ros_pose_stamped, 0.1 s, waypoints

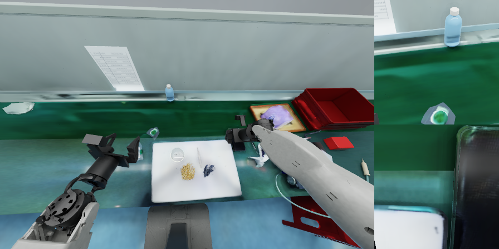R 555 -323 56, 23 7 -97, 5 -100 -6, 89. L 495 170 231, 93 -17 -33, -18 -98 1, 89. Base. Camera 344 -35 609, 47 -5 -88, -3 -100 4
right_pose: {position: {x: 0.5548, y: -0.3231, z: 0.0559}, orientation: {x: -0.992, y: -0.019, z: -0.117, w: 0.031}}
right_gripper: {position: 0.0895}
left_pose: {position: {x: 0.4951, y: 0.1703, z: 0.2306}, orientation: {x: 0.814, y: -0.072, z: 0.574, w: 0.056}}
left_gripper: {position: 0.0893}
base: {forward: 0.0000, left: 0.0000, turn_left: 0.000}

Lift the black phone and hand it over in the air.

right_pose: {position: {x: 0.5535, y: -0.3631, z: 0.0459}, orientation: {x: -0.997, y: 0.001, z: -0.081, w: 0.009}}
right_gripper: {position: 0.0893}
left_pose: {position: {x: 0.4943, y: 0.1713, z: 0.2311}, orientation: {x: 0.815, y: -0.067, z: 0.573, w: 0.057}}
base: {forward: -0.0006, left: -0.0004, turn_left: 0.001}
